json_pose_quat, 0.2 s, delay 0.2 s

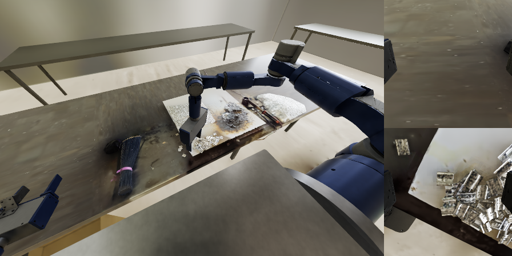R 419 -183 78, 0 0 -100, 56 -83 0, 85. L 450 398 135, 93 0 -36, -1 -100 -1, 86. Base. Head -25 50. Camera 114 -28 594, 58 -28 -76, -42 -91 0
{"right": {"position": [0.419, -0.183, 0.078], "rotation": [0.001, 0.956, 0.294, 0.002], "gripper": 0.085}, "left": {"position": [0.450, 0.398, 0.135], "rotation": [0.003, -0.823, 0.006, -0.568], "gripper": 0.086}, "base": [0.000, 0.000, 0.000], "head": [-0.436, 0.871]}

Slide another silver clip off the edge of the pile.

{"right": {"position": [0.417, -0.180, 0.072], "rotation": [0.001, 0.962, 0.274, 0.002], "gripper": 0.086}, "left": {"rotation": [0.003, -0.823, 0.005, -0.568]}}
